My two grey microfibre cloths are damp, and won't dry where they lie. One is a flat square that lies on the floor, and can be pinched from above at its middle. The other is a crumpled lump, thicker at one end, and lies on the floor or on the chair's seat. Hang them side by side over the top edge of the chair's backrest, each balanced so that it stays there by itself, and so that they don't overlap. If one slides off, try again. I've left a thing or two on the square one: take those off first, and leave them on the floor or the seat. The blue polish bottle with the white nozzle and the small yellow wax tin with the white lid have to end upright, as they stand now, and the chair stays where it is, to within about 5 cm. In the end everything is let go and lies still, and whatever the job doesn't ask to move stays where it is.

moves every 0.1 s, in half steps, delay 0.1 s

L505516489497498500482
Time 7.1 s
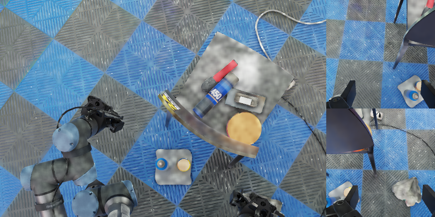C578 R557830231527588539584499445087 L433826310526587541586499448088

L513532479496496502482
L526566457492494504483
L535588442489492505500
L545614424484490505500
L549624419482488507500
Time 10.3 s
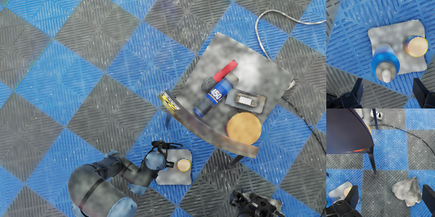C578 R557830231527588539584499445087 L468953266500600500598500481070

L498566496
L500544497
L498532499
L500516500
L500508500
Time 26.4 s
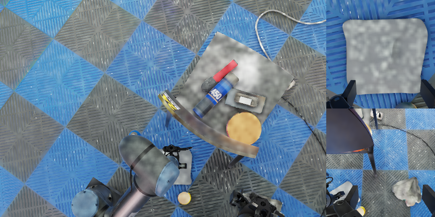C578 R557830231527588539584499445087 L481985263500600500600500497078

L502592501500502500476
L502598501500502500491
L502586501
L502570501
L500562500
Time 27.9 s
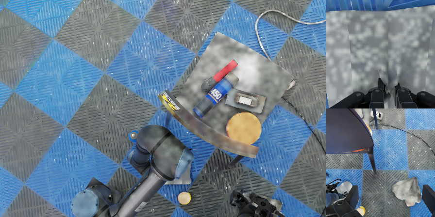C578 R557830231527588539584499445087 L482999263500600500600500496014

L500500500500500500487
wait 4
L500484500
L500468500
L500446500
L500436500
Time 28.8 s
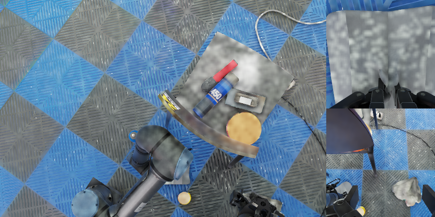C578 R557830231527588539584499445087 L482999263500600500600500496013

L500416500
L500402500
L502412501
L502430501
L500466500
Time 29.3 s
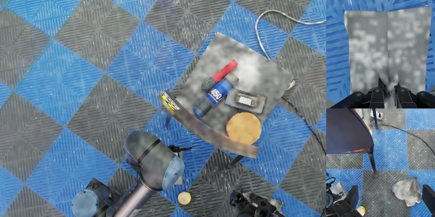C578 R557830231527588539584499445087 L482991263500600500600500496013

L498484499
hold
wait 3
L500486500
L499470502500498500490
L499434504500494500490
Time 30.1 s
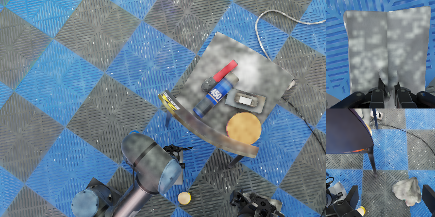C578 R557830231527588539584499445087 L481986263500600500600500496013

L499408504500490500490
L498370506502486501490
L497352508502486501490
L497336510503484500490
L499334509501484498490
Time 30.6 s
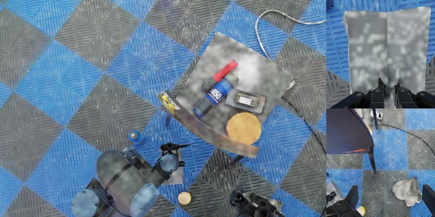C578 R557830231527588539584499445087 L481964264499600500600501504013

L497334508503484500490
L497332510502484501490
L497334510503486500490
L499332509501484498490
L499334509503484500490
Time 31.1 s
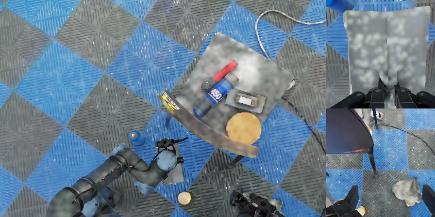C578 R557830231527588539584499445087 L480923266499600501599501517013

L499332509502484501490
L497334510502484501490
L497332508501484498490
L496334509501484498490
L497332508503486500490
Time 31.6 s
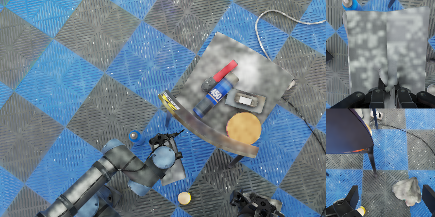C578 R557830231527588539584499445087 L479890267498600502596501528013

L497334510502486501490
L496334509502484501490
L493334512500484500490
L492334514503484500490
L490336520503484500490
